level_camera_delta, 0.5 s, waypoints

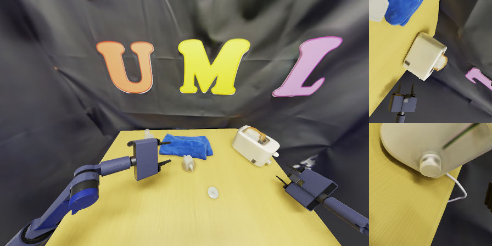R 539 561 266, -8 44 89, 59 -70 40, 76. L -78 416 294, 77 37 53, 0 -82 58, 82. Base. Camera 650, 0 63 78, 100 0 0

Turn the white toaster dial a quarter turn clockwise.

R506516532500499500494 L500500500500500500501
